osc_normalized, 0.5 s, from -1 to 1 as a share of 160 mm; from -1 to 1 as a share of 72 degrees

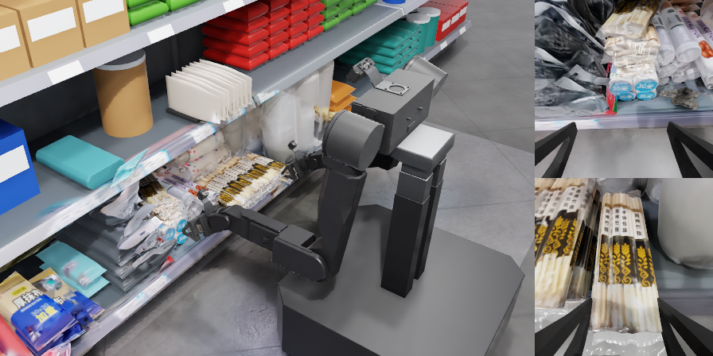R 644 -323 45, 79 0 -61, 0 -100 -1, 68. L 605 266 168, 84 6 -54, 0 -99 -13, 99. Base. Camera -411 1288 1325, 48 -67 -56, -81 -58 0

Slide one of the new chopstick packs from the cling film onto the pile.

[-0.038, 0.016, 0.114, 0.004, 0.009, 0.009, -0.73, 0.218, -0.042, 0.223, -0.079, 0.060, -0.230, -0.99, 0.000, 0.000, 0.001]
